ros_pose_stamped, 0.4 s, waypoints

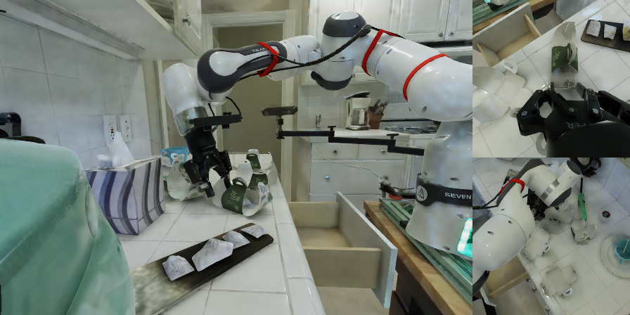R 537 -7 241, -37 22 -90, 54 84 -2, 60. Camera 428 550 450, 11 -97 -21, -99 -11 -2
pose: {position: {x: 0.5374, y: -0.0066, z: 0.2412}, orientation: {x: -0.279, y: -0.935, z: -0.053, w: 0.215}}
gripper: {position: 0.0605}

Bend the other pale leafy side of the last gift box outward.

pose: {position: {x: 0.5242, y: -0.0001, z: 0.2363}, orientation: {x: -0.260, y: -0.933, z: -0.066, w: 0.241}}
gripper: {position: 0.0473}
